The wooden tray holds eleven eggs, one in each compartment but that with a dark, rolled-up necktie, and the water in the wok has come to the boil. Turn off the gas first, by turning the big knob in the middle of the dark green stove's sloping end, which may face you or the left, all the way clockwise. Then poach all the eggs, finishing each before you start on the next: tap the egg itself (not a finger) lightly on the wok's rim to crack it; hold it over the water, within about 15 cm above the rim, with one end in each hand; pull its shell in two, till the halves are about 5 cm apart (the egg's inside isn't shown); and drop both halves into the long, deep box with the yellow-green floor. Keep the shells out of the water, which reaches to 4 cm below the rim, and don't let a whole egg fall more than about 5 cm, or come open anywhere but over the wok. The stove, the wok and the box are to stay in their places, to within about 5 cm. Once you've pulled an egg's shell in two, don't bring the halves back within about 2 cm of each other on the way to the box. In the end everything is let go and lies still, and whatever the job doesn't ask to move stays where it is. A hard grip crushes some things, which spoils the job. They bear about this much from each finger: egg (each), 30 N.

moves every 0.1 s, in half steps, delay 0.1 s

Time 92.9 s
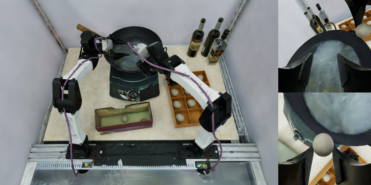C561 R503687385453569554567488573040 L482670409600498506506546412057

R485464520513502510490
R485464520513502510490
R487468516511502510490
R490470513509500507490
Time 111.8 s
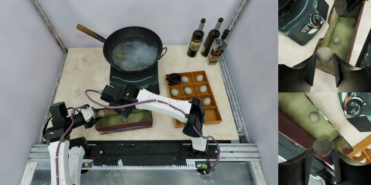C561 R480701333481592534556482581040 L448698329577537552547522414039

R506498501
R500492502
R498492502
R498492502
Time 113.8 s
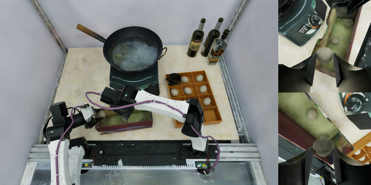C561 R482703333484592534555480581046 L449699328579536550547519414048

L500500500
L500500500
hold
hold
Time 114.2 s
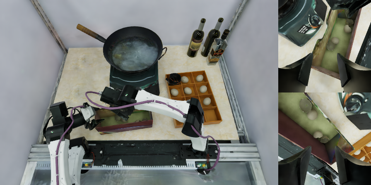C561 R482702333483592535555480581053 L449699328579536550547519414058

R514490500 L490484500
R526478502 L482468499
R555476501496504499500 L487446518502504498500
R583482501492506497500 L503430535505510493500
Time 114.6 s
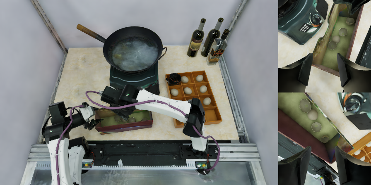C561 R482700333481592535556481581053 L446697329576538552549520415058

R601498502489508494500 L518430541510518489500
R608518497485510490500 L532432554514520488500
R604530494483510489500 L536430568516518486500
R601538490481510491500 L542430580518520487500
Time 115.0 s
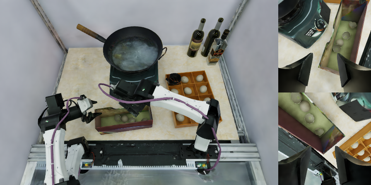C561 R495695334480592534561485578053 L448690335580536548544520412058

R579536490483508491500 L531438570516514488500
R576536492483508493500 L530438578518512489500
R576536494483508495500 L530438580520512489500
R590546494479510493500 L539434585520514489500
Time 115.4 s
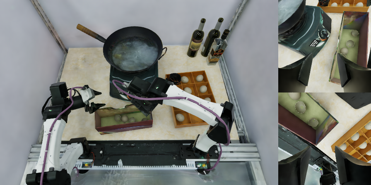C561 R508696334482594529566489574053 L452685345585531543538521410058

R574538495483510493500 L533438572520512489500
R568540495486506496500 L533440572520514489500
R568550493486502496500 L535440574522514489500
R582560493485502494500 L541434584524518488500
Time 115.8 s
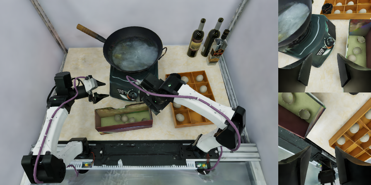C561 R520699334484595526572494569053 L457682356588526539534523409058

R567550498489502494500 L538444569520518489500
R561548501490498496500 L538448567520518487500
R561554500490496498500 L540446567520520487500
R573562499488498496500 L546444578522522487500
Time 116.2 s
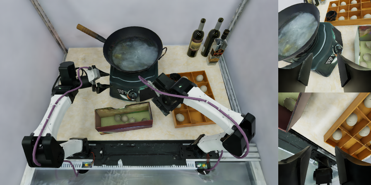C561 R532703334486596523574495567053 L461678367591521535529527408058

R563554500490498496500 L538452565520518489500
R557552501492496499500 L538456565520518489500
R557556501492494499500 L540456565520520487500
R569564499490494498500 L546454578522524487500
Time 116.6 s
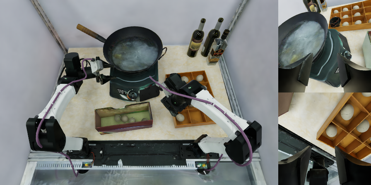C561 R543708335486597522577497564053 L466675378594515530524531408058

R557556499490494496500 L541462563518520489500
R539562498490492498500 L539468561518520489500
R523572498492490501500 L541466561520520489500
R521584495490492500500 L545464572522522489500
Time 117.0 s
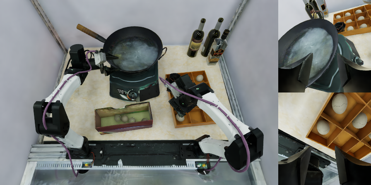C561 R552714335487597521578497563053 L471673390597510523519535408058

R519574495492494501500 L541474561518520491500
R508550499494494501500 L535478550514518490500
R500532500496494501500 L530478539513516492500
R498524498496496501500 L528474539513514492500
